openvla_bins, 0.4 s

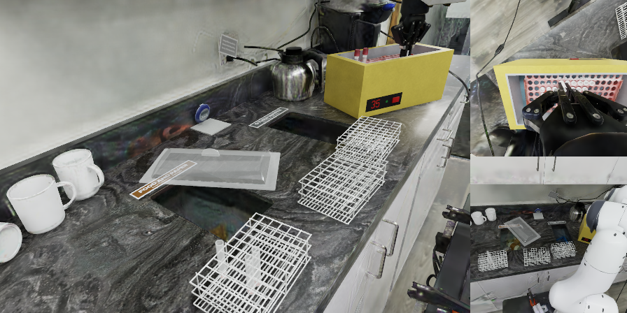R 530 -321 1002, 6 87 49, -93 22 -28, 12. Camera 414, -7 -87 -49

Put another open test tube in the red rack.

128 128 128 128 128 128 0
